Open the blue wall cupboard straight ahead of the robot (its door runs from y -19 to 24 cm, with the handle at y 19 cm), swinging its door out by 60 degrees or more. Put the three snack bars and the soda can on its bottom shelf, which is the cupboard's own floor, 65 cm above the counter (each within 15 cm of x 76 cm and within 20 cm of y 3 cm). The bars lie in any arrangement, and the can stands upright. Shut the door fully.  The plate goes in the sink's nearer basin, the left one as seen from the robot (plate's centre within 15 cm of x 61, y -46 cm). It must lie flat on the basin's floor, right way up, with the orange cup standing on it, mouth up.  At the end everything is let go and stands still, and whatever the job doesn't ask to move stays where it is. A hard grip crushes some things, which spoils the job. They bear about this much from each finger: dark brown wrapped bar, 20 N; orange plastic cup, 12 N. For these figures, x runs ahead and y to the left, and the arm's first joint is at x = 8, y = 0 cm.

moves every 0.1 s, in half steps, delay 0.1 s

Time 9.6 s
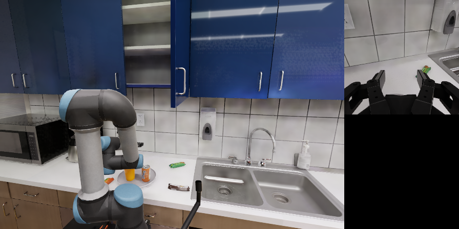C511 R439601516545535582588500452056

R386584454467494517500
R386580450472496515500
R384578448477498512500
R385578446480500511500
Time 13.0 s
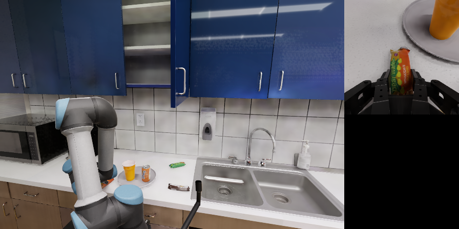C511 R386660500532572561589499454033

R508414502502498501490
R511388504502496501490
R521362506502492501490
R525358508500492500490
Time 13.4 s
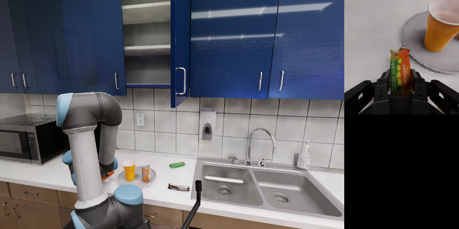C511 R388644501531572562590500456033

R531354508502488501490
R533356508502488501490
R539356510503486499490
R540356512503488499490
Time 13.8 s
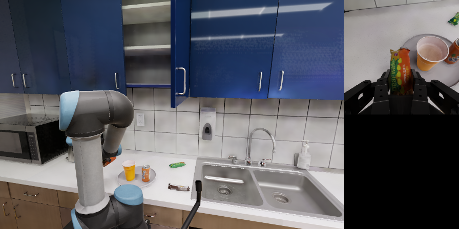C511 R393618502527571565593500462033

R545358510504488499490
R546358508504488501490
R550360507504490499490
R550360507504492499490
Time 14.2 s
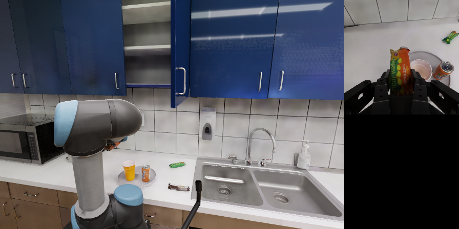C511 R402593504522570568595500469033

R555362506504494499490
R555362504504496499490
R560362504507498498490
R562364502507498498490
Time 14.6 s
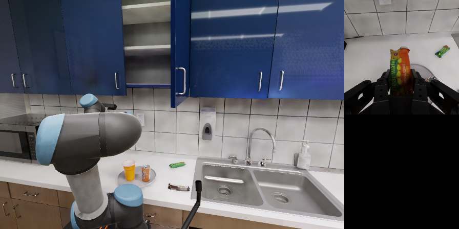C511 R411568505520568570596500473033

R566366504
R566366504504500499490
R569368507
R571370507
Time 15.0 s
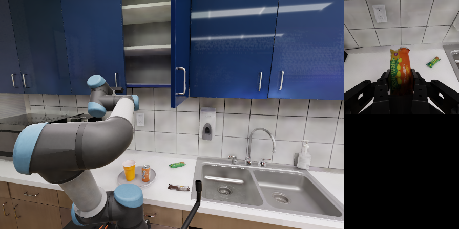C511 R423544506520566572596500473033

R576372511
R577374513
R582378519497500501490
R583382522495498503490
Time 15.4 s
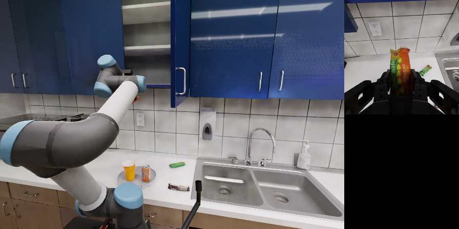C511 R437521508520566573596500473033

R587386529491498501490
R588390533491498501490
R589400551491500501490
R590408561493498502490
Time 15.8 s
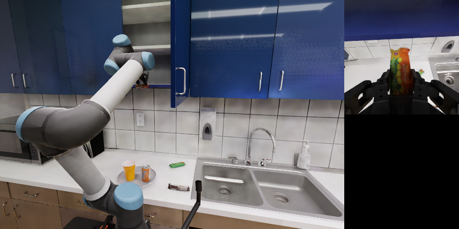C511 R453500513519569570597500474033

R580442594493498502490
R570470614
R553506634
R544520637
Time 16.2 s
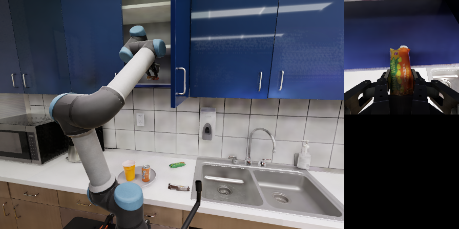C511 R467491530517572567597500475033

R533528630
R530524618
R521526580
R513530552
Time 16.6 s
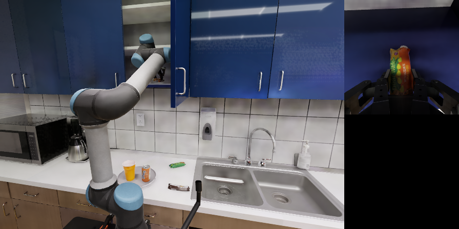C511 R473495553517572567597500475033

R505522518
R501510509
hold
hold
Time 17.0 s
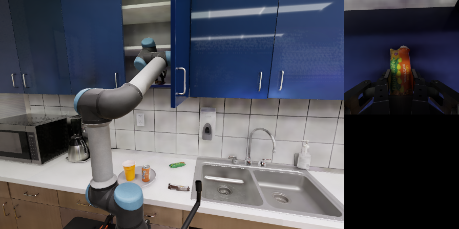C511 R474498557517572567597500475033

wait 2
R500500500500500500523
R499498497500500500523
R495490482500500500523
R490480464500500500516
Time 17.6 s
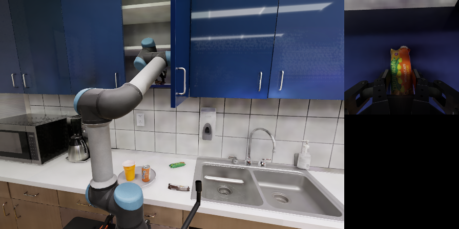C511 R474498557517572567597500475046

R479466425
R472462395
R465472368
R466484360500502500500
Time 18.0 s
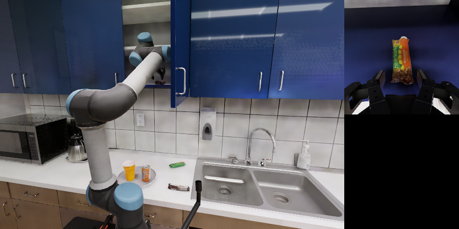C511 R471493543517572567597500475056

R482548394497512501500
R500602431493520502500
R516646476493526502500
R521644492493526502500
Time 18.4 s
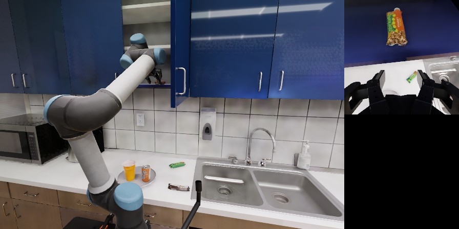C511 R468504526522574564594500467056

R523646507495526503500
R526646510492526504500
R525646514492526504500
R526646517492526504500
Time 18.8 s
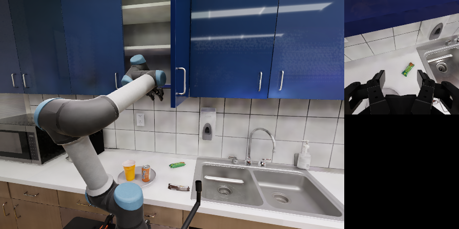C511 R473530527531577556588500452056

R528646519494528505500
R529648522494528505500
R530648526494528505500
R528648530494526505500
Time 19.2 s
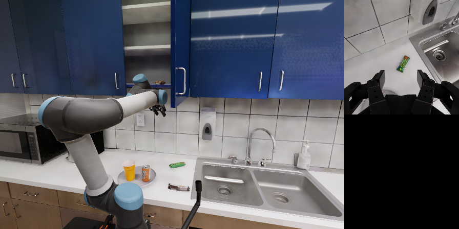C511 R478557530538580547578500437056

R529646534494526505500
R530644539494526505500
R531642543494526505500
R531642547496526505500
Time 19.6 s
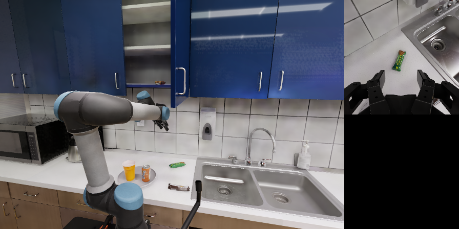C511 R483583537542582538566500425056

R532640552497524503500
R533640556497524503500
R532638558497522501500
R532636560499522502500
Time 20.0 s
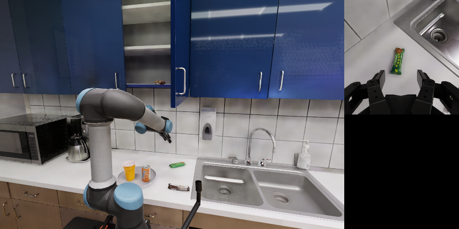C511 R489608546546584529554500416056

R534634559499520502500
R537634557499518502500
R537630549499514502500
R535624542499512502500
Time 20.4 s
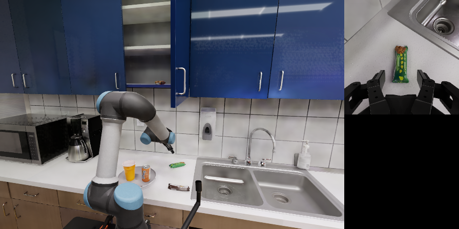C511 R495633557548585523543500410056

R529594528500508500500
R524568518
R514532509
R507514504
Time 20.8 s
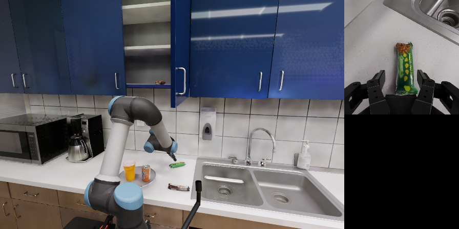C511 R500649562549585521539500408056

hold
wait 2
R508504494499498502500
R516508488499494502500
R521524492
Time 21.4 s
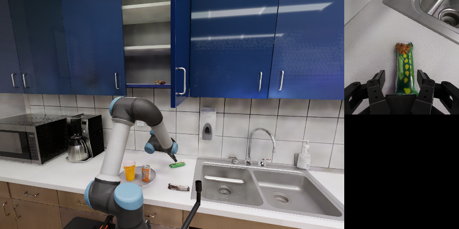C511 R501651561548585521540500408056

R523536501
R519544508
R519540508
R513530506
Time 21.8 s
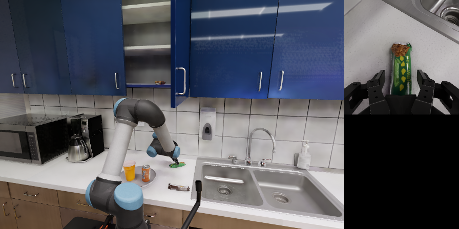C511 R505657561548585522541500409056

R511524504
R505512504
R501506503
hold
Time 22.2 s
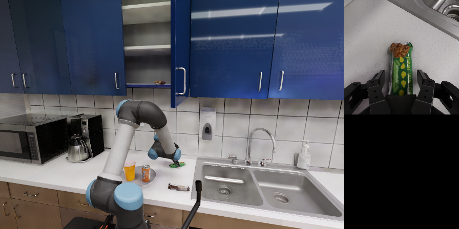C511 R507661562548585522541500409056

hold
hold
R500500500500500500460
R500500500500500500460
R500500500500500500460
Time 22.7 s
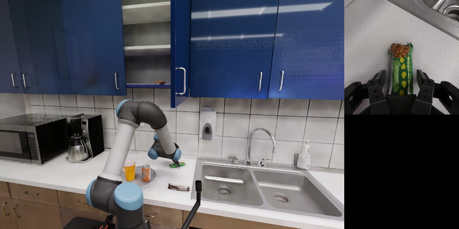C511 R507661562548585522541500409047

R500498500500500500461
R500498500500500500467
R500498500500500500467
R498476499500498500467
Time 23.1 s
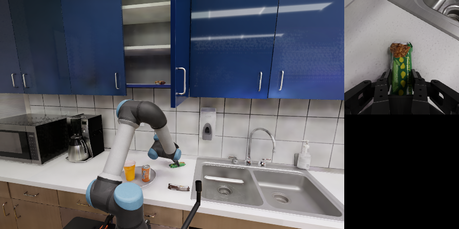C511 R507661562548585522541500409033

R497454497
R491412489500496500490
R485388481500494500490
R476366470500490500490
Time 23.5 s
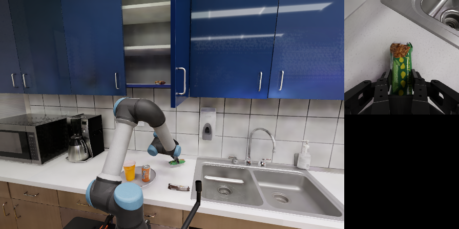C511 R506651561547585522543500410033

R469362463500486500490
R462362455500484500490
R458362452500482500490
R456366447500480500490
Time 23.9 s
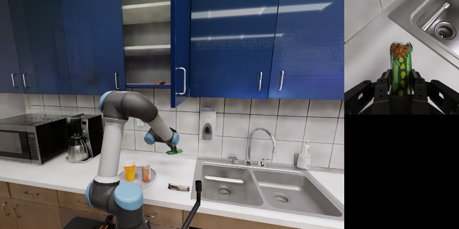C511 R500627554545585526550500414033

R454368444500480500490
R453372442500480500490
R454372440502480501490
R454370440503480499490
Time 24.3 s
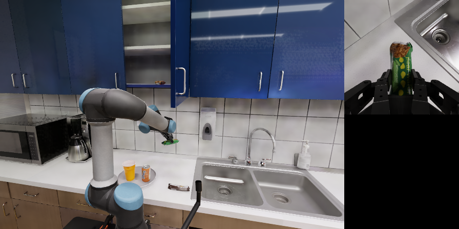C511 R492603544541586531561500421033

R454370438503480499490
R454370438503480497490
R454370438503480497490
R456368438506480495490
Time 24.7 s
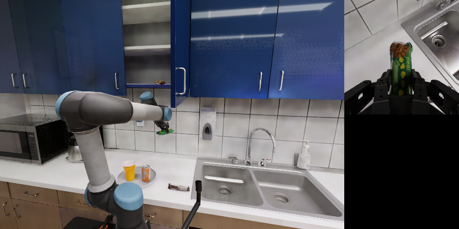C511 R484581533538585537570500429033

R457368436506482495490
R457370436508482494490
R457370435508482494490
R457370436508480494490
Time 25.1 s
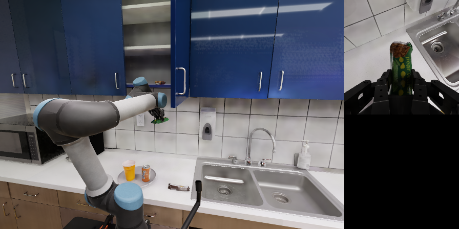C511 R476558522535583544578500438033

R456368438508480494490
R455366448506478495490
R453364454505476497490
R453360471503472499490
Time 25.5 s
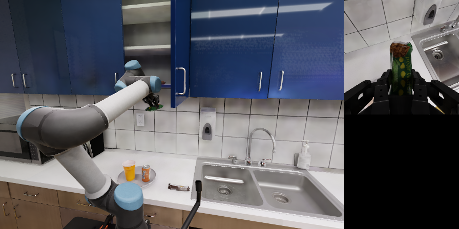C511 R468534512531580552586500449033

R451358481502472501490
R454360507496468501490
R454364526491466503490
R461378559489464503490
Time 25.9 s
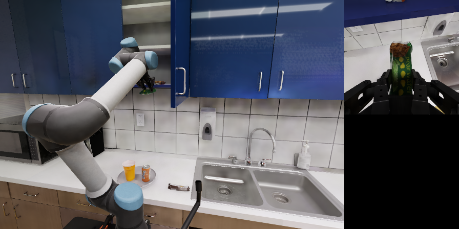C511 R459509510520580556594500466033

R464388581488466505490
R480432611491474501490
R493466630493482502490
R509506641496492499490
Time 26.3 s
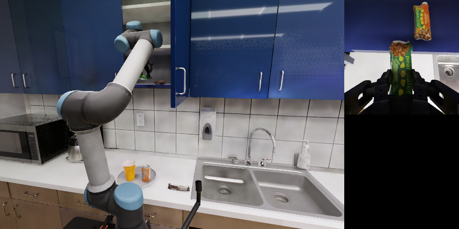C511 R454491526508584553599500485033

R515518643
R516528631
R515524620
R511524581
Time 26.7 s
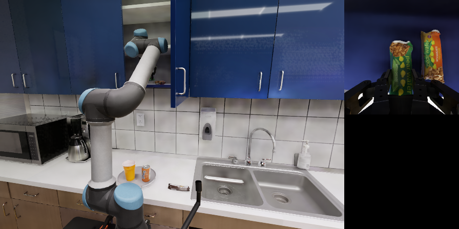C511 R456495551507585552599500487033

R507528552
R503520518
R502508507
hold
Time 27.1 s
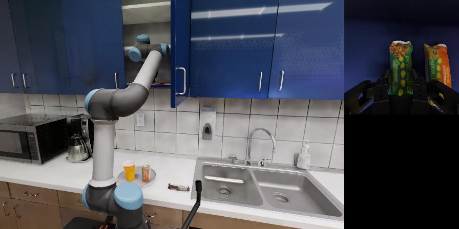C511 R458499560507585552599500487033

hold
R501500498500500500517
R499498496500500500517
R498488479500500500517
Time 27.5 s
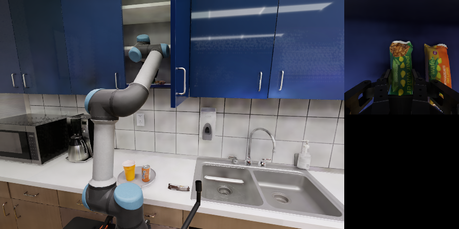C511 R458499560507585552599500487036

R495478461500500500511
R489466421
R483460392
R482470362502502501500
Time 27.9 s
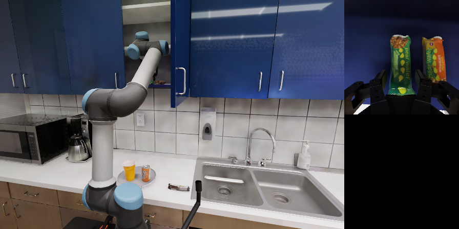C511 R457495551507585552599500487050

R484484355502504501500
R504544378499520502500
R523590407497534501500
R539634441496546501500
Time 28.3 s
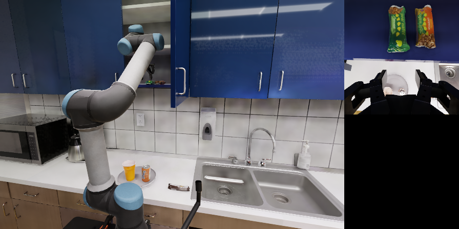C511 R455497528510585551598500480050

R541636454498548499500
R544640467497548501500
R544640472497548501500
R544640472497548501500
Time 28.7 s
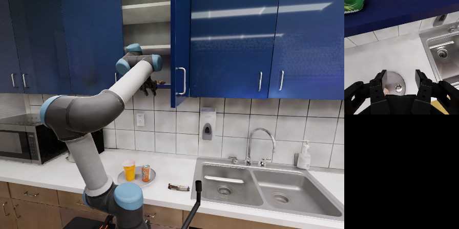C511 R463522520524586544588500452050

R544642472500548500500
R543642469502548501500
R543642469503546499500
R544642467501546498500
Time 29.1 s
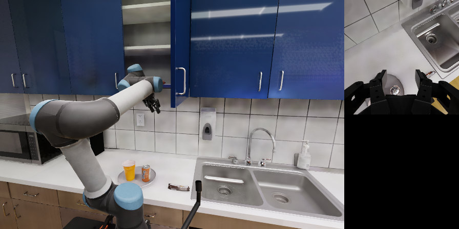C511 R471549515536587535569500428050

R544642465501546496500
R544640465503546497500
R542640465504546495500
R543640463502544494500
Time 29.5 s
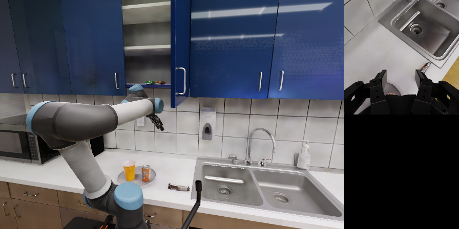C511 R479575509546585524546500411050

R541642462502546494500
R541642462502546492500
R541644462502546492500
R542644460500544492500
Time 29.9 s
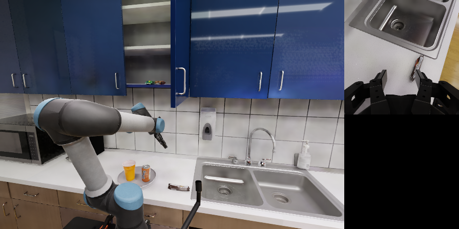C511 R486601502555583510518500402050

R542644460500546494500
R543644463500542494500
R545644464498540493500
R544636467497532495500
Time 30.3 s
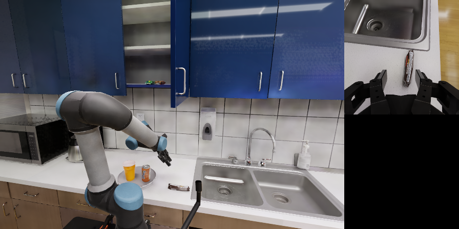C511 R494627496559580495491500400050

R542626471499526496500
R535596482501514498500
R527572487498508499500
R514534494
